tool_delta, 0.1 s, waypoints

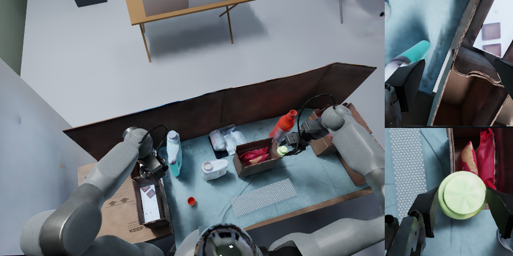R 412 1033 414, -42 90 -9, -20 1 98, 49. L -182 981 291, 5 100 -7, -79 0 -61, 74. Camera 1307, -2 88 47, 100 2 0

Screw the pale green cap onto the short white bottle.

R636508577523499458457 L500500500500500500501
